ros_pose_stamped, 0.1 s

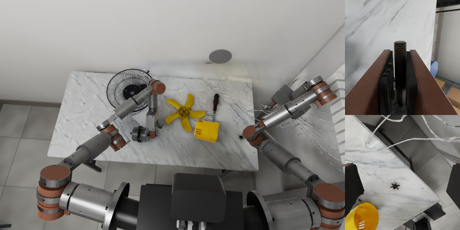R 464 -445 220, 2 2 -100, -71 -70 -3, 72. L 354 174 46, -71 -3 -70, -70 6 71, 9. Camera -24 54 1246, 39 2 -92, 6 -100 1
right_pose: {position: {x: 0.4641, y: -0.4453, z: 0.2195}, orientation: {x: -0.923, y: 0.384, z: -0.007, w: 0.015}}
right_gripper: {position: 0.0718}
left_pose: {position: {x: 0.3537, y: 0.1736, z: 0.0456}, orientation: {x: 0.636, y: -0.669, z: -0.254, w: 0.288}}
left_gripper: {position: 0.0092}

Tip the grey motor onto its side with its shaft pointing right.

right_pose: {position: {x: 0.4653, y: -0.4446, z: 0.2213}, orientation: {x: -0.923, y: 0.384, z: -0.007, w: 0.015}}
right_gripper: {position: 0.0716}
left_pose: {position: {x: 0.3535, y: 0.1713, z: 0.0446}, orientation: {x: 0.640, y: -0.665, z: -0.262, w: 0.282}}
left_gripper: {position: 0.0000}
